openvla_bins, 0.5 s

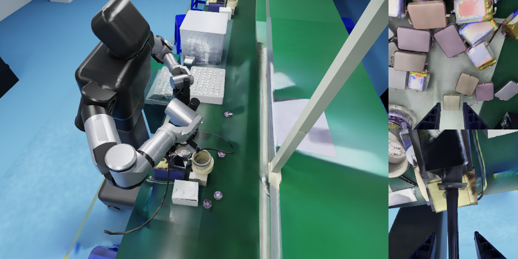R -121 95 948, -24 52 82, -32 75 -57, 40. L -72 -47 1326, -2 75 66, 100 7 -5, 25. Camera 1048, 0 -60 -80

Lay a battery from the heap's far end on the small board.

128 128 128 128 128 128 99 128 130 131 127 128 128 15
